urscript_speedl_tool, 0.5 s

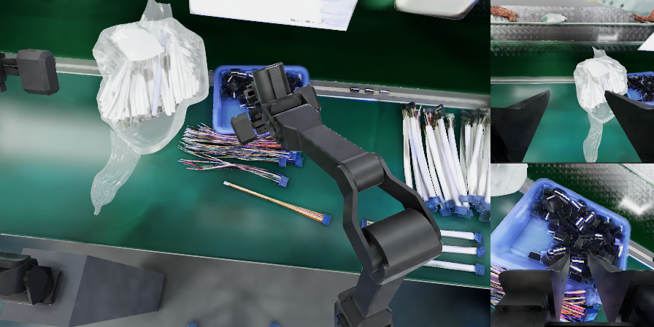R 59 693 396, -5 80 59, 92 -20 35, 29. L -369 468 365, 10 67 74, 99 -1 -12, 86. Camera 738, 0 93 36, 100 0 0

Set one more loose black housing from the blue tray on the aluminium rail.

speedl(in_tool([-0.010, -0.003, 0.013, 0.00, -0.01, 0.00]), a=5) # right
rq_move(212) # right
speedl(in_tool([0.000, 0.000, 0.000, 0.00, 0.00, 0.00]), a=5) # left
rq_move(0) # left
